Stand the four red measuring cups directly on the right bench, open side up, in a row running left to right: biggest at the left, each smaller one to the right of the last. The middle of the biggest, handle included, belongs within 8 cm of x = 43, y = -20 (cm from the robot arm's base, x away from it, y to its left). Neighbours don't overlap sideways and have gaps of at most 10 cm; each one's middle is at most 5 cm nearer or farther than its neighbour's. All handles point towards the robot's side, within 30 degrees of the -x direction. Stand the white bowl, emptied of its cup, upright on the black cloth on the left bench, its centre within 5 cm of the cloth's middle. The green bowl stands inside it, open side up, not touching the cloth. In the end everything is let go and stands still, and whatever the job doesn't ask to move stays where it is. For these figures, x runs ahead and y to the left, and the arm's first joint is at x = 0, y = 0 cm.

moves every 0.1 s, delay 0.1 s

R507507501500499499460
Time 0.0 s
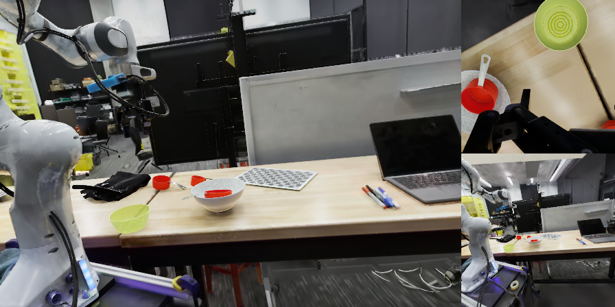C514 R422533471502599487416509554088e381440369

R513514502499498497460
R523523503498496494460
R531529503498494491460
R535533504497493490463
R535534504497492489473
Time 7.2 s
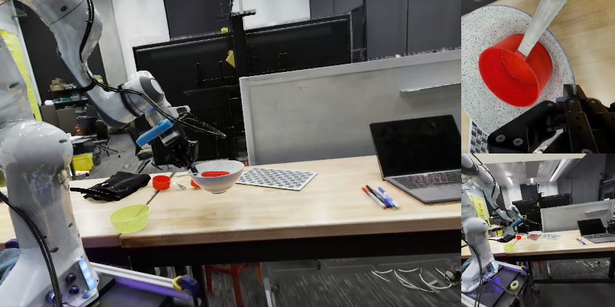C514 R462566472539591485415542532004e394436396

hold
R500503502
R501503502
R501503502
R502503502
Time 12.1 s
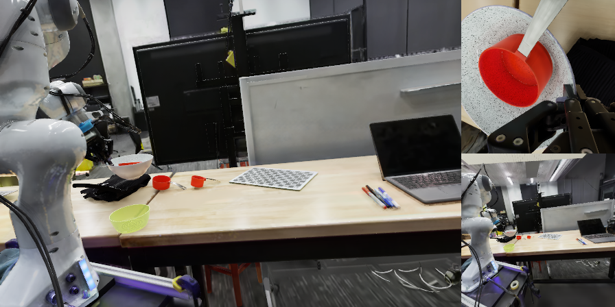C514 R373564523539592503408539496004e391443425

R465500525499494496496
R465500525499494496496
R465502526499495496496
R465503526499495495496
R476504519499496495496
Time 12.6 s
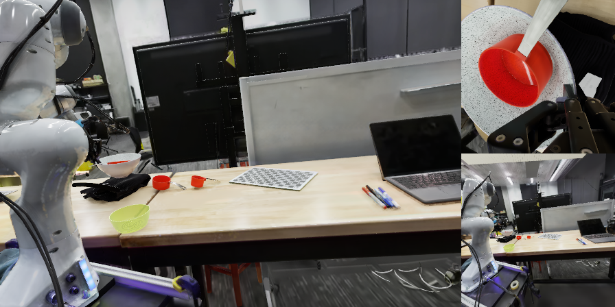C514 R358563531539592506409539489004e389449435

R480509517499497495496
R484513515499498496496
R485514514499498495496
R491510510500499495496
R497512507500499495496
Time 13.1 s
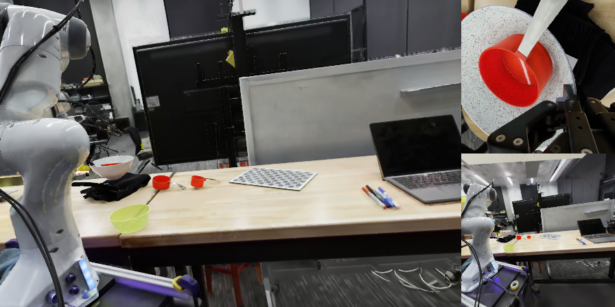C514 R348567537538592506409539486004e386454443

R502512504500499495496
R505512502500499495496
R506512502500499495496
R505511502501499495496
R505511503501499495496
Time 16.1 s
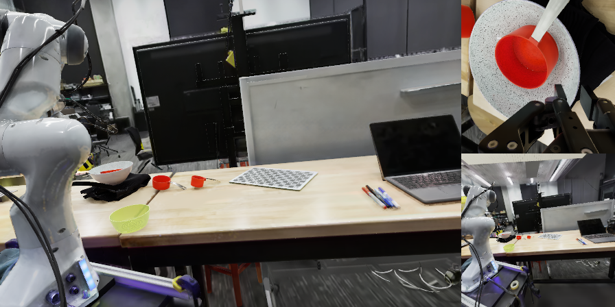C514 R345563540541591505410541487024e383457445

R518490501482503518500
R513492501483502518500
R506495501485501516500
R498499499489500512500
R495500499490500511500
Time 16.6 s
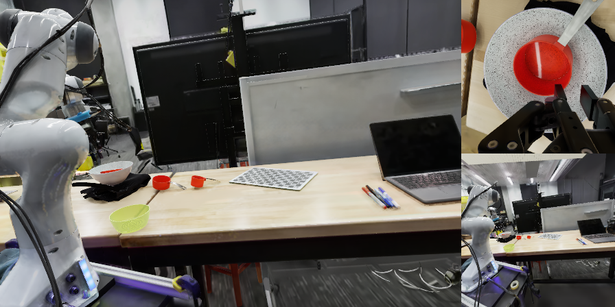C514 R354559541525596488404524487024e390457446

R494500498491500511500
R497498499491500511500
R500497500491500512500
R501497501491500511500
R498498500493500509500
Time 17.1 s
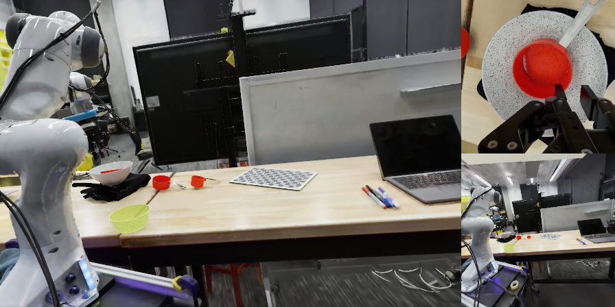C514 R356558542517597481402515488024e392459449

R495499499495499508500
R492500498496499506500
R491499497496498506500
R492499497496498505500
R493499497497499505500
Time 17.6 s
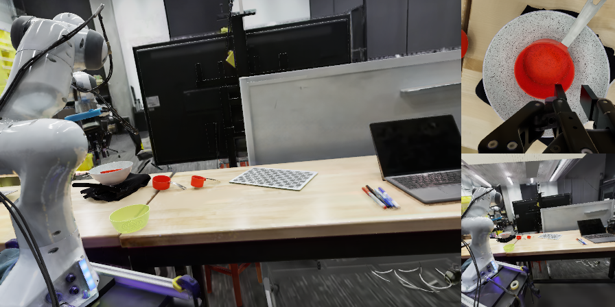C514 R356558542514596478401512488024e393461450

R495499498498499504500
R498500499498499503500
hold
hold
hold
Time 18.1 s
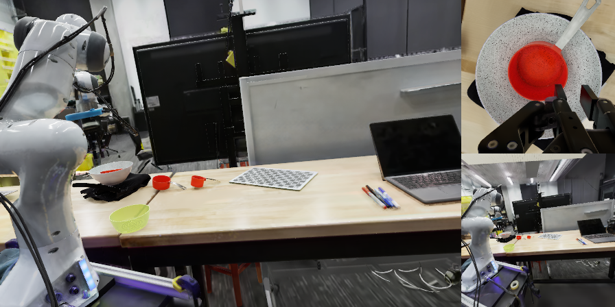C514 R355558542510596475401507486024e394462451

hold
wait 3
R501511498500506501500
R501523496499510502500
R502535494499511501500
R503545493500510501500
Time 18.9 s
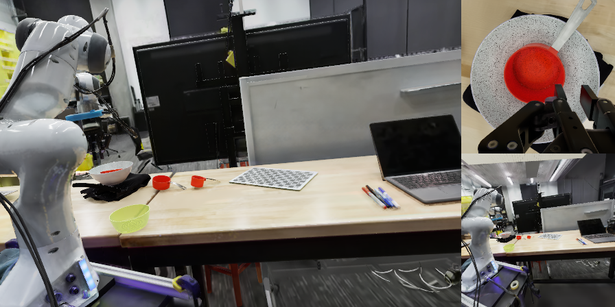C514 R354560541508596473401505490024e395463452

R503543492501508500500
R502537491502506500500
R502527492502504499500
R503520493503503499500
R503514495503503498500
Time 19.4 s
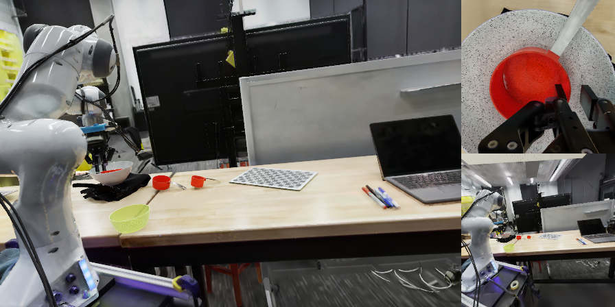C514 R354573539505595471400503495024e396466454

R504512496503503498500
R504508497503502498476
R504507498503502498476
R504505499503502498480
R504505499503502498490
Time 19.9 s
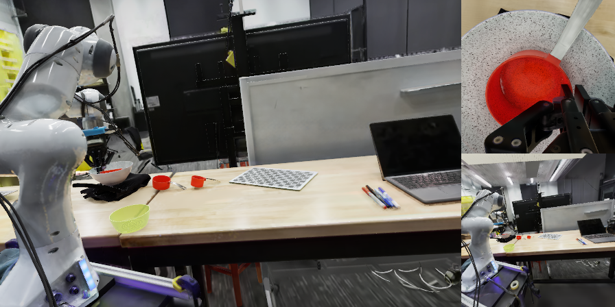C514 R354575538504595471400503495007e397466455

R504505499503502498500
R503505499503502498500
R504504499503502498500
R504503499
R504503498
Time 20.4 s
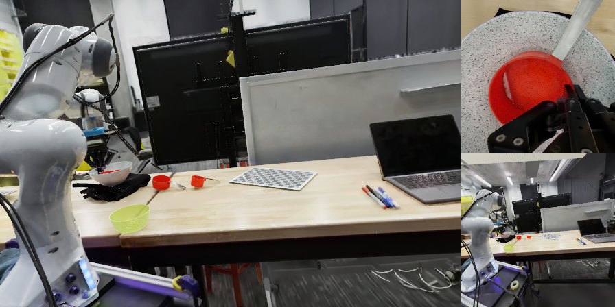C514 R354576538504596472400504497004e397465454

R503503498
R503502499
R502492499
R502482499
R501470500
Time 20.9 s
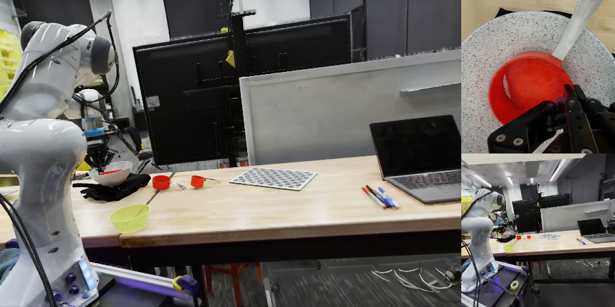C514 R355576538505596474400504498004e396464453

R500459499
R498450498
R496445498
R494444498497499502496
R492444498497498503496
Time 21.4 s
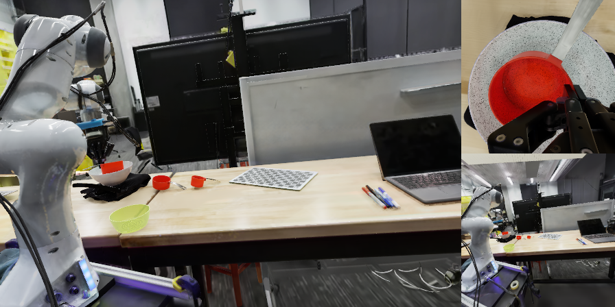C514 R357566538507597475400507499004e396460449

R491458499497498503496
R491471499497498503496
R491482498497498504496
R491488498496497504496
R491489498496497504496
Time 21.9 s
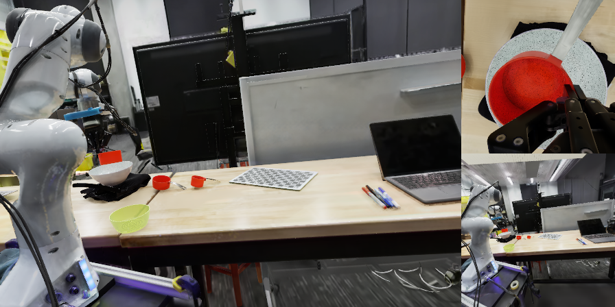C514 R358556538508597476400508500004e395457446

R491489499496497504496
R492489500497498503496
R494493502498499503496
R496497503
R498501502
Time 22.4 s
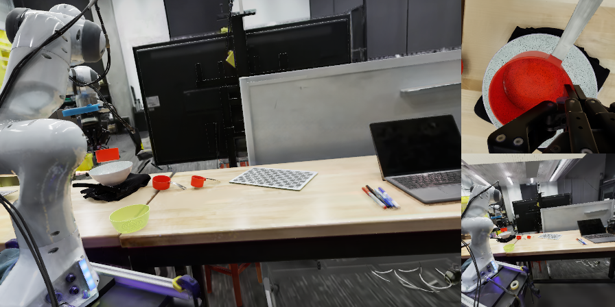C514 R355553537506596473400506497004e395457446

R500503502
R501503501
hold
hold
R501498499
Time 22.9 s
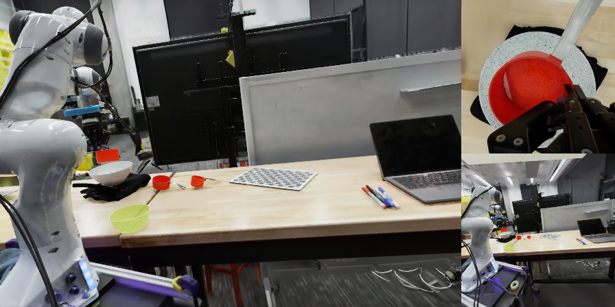C514 R355554538505596472400504497004e395458448

R500498499
hold
R501499499
R502499499
R502499499
R511499495
R520499491
R532499485502499499496
R540500480
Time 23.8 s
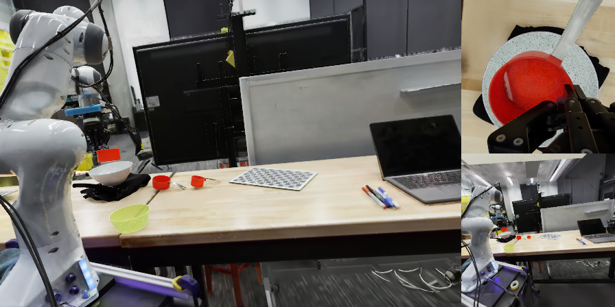C514 R358553538505596472400504497004e396457446

R543501476504499500496
R544501475505499500496
R544502474505498500496
R544502473505498499496
R543502473505498500496
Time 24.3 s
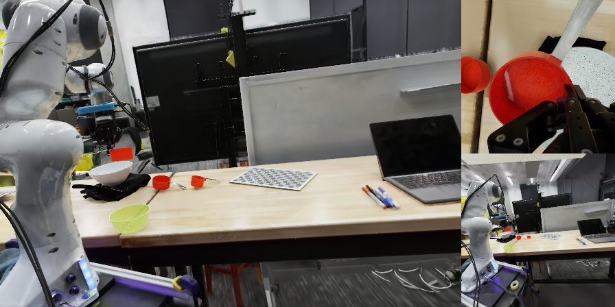C514 R373553532505596474400504496004e400451438

R543502474506498500496
R544502474506498500496
R544502474506498499496
R544501475506499499496
R543501475506499500496
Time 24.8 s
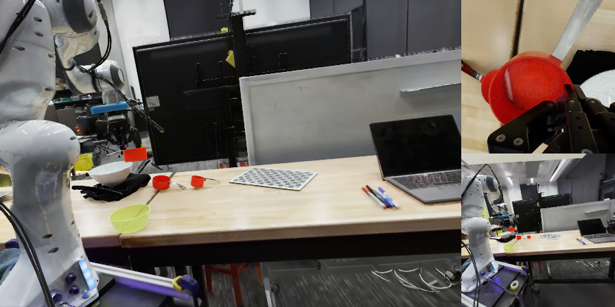C514 R389553524505597478400504494004e400445427

R543501476506498500496
R543501476506498500496
R542502477506498500496
R542503477506498500496
R541505477506498500496
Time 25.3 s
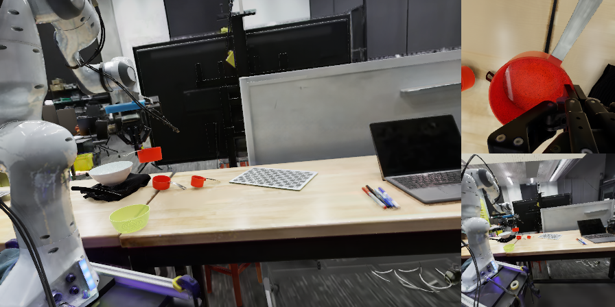C514 R406554517505598482400503493004e399441418

R541507478506498500496
R540509478506498500496
R540510479506498500496
R539511479506498500496
R539511480506498500496
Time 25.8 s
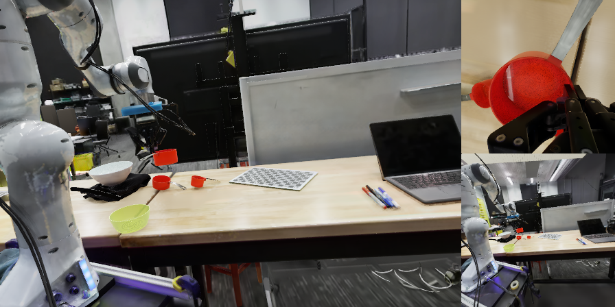C514 R422556510504599485400503491004e399439412

R539512480507498500496
R539512480507498500496
R539512480506498500496
R539511480506498500496
R538511481506498500496
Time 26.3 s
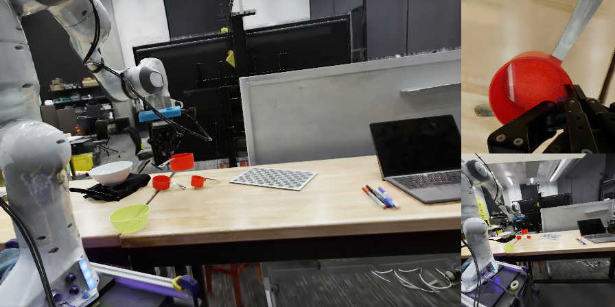C514 R438561503504599490401503490004e400438410

R538511482506498500496
R538511482506498500496
R538512483506498500496
R537515484506498500496
R537519485505497500496
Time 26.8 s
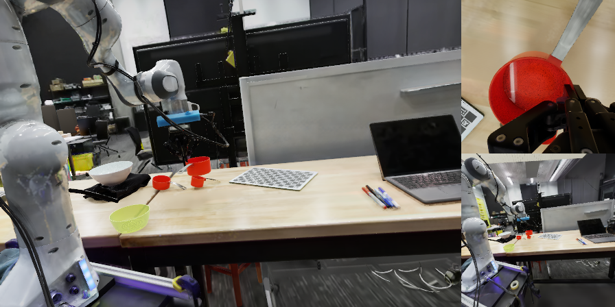C514 R453565495503600494401503488004e403438409

R532527487505498500496
R529534490504498500496
R520539494504498500496
R512539498503498500496
R507536501
